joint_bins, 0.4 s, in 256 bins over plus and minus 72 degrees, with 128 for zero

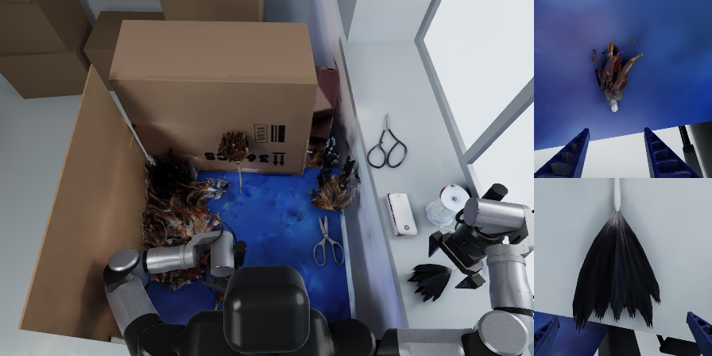R joints -85 -117 77 -82 -112 102 -35, 202 -544 318, -14 -1 -99, -90 -41 13, 103. L joints -63 48 -64 -121 78 100 24, 207 138 88, -19 12 -98, -35 -94 -5, 47. Camera -28 -31 1312, 49 -1 -87, -4 -100 -1

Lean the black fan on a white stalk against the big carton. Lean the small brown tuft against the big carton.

46 127 198 128 138 138 131 255 128 128 128 128 128 128 128 113
